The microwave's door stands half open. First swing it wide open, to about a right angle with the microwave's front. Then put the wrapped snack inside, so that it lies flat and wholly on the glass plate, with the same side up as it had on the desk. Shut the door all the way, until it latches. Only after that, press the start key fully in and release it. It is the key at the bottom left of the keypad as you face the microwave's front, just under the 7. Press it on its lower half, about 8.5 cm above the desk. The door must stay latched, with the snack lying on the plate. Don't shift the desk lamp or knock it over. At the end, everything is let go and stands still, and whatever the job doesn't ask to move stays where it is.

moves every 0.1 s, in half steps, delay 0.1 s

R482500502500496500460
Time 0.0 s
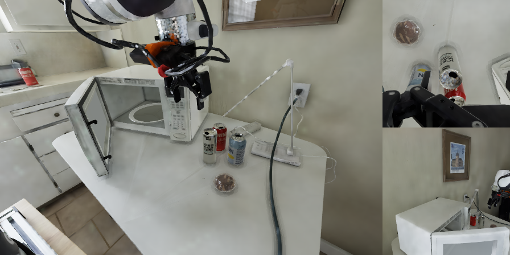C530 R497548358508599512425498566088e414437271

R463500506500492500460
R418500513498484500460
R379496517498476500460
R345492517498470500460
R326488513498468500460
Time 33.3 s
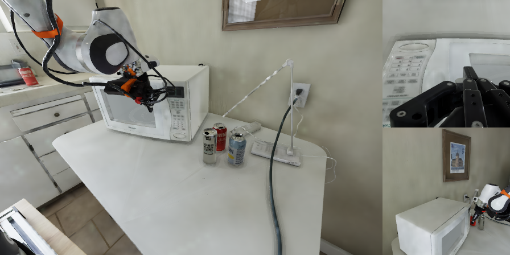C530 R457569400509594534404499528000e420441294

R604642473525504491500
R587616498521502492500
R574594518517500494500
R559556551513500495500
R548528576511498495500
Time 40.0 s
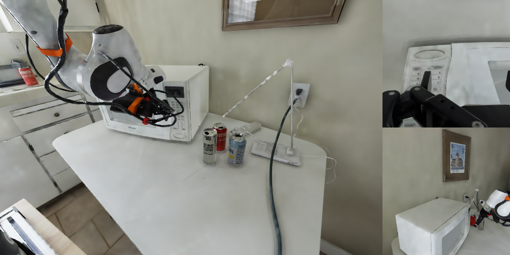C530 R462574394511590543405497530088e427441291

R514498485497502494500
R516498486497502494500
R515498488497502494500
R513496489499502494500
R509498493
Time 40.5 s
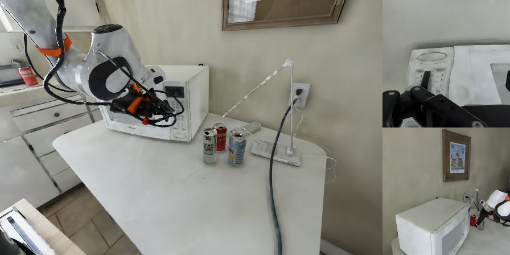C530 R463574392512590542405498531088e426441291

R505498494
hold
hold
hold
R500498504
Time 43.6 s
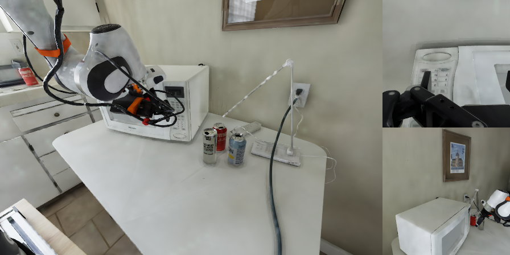C530 R464574392514590542405500531088e425441291

done
